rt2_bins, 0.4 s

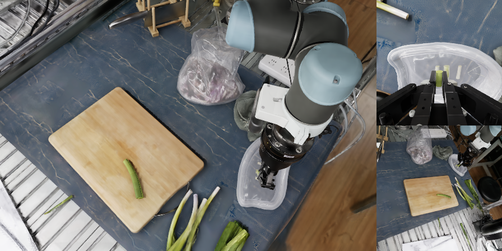R 448 314 40, 1 0 -100, -92 -39 0, 12. Camera 793 317 754, -41 -27 -87, -60 80 4

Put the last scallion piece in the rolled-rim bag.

0 128 127 127 128 128 128 161
